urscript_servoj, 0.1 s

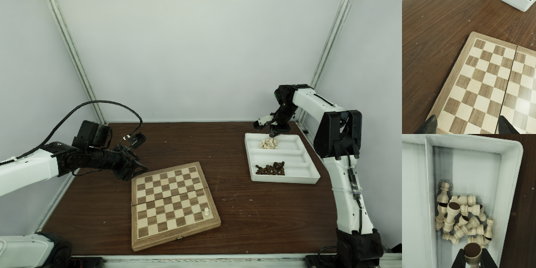R joints 6 140 135 -74 -7 -85, 514 -329 91, 18 13 -98, 98 1 18, 17. L joints -23 65 44 -25 22 20, 268 216 162, 44 -60 -67, -80 -61 1, 60. Camera -177 6 656, 78 0 -63, -1 -100 -1
servoj([0.0985, 2.4437, 2.3549, -1.2881, -0.1150, -1.4833]) # right
rq_move(209) # right
servoj([-0.4072, 1.1370, 0.7660, -0.4353, 0.3765, 0.3558]) # left
rq_move(92) # left

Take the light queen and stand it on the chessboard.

servoj([0.0999, 2.4373, 2.3544, -1.2838, -0.1158, -1.4790]) # right
rq_move(235) # right
